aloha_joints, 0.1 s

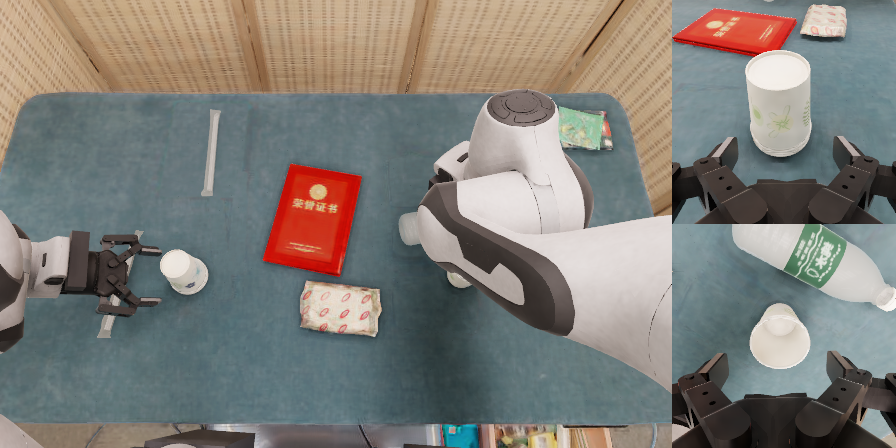R joints 17 -2 -11 -145 -10 133 -74, 413 -227 146, -15 -14 -98, 67 -75 0, 85. L joints 8 25 29 -141 -62 109 125, 352 339 44, 15 -78 -60, -98 -18 -1, 85. Camera 157 2 874, 36 1 -93, 6 -100 1
[0.140, 0.438, 0.509, -2.463, -1.090, 1.904, 2.174, 1.00, 0.305, -0.041, -0.197, -2.528, -0.173, 2.314, -1.284, 1.00]

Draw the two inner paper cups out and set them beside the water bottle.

[0.136, 0.385, 0.535, -2.477, -1.059, 1.897, 2.123, 1.00, 0.306, -0.028, -0.196, -2.515, -0.174, 2.309, -1.279, 1.00]
